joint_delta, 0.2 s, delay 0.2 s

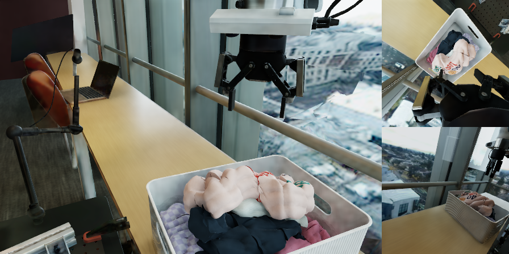R joints 5 7 -7 -108 0 115 -46, 589 -20 350, 0 0 -100, -69 72 0, 88. Camera 295 -420 527, 35 85 -39, 92 -38 0

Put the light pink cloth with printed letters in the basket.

done
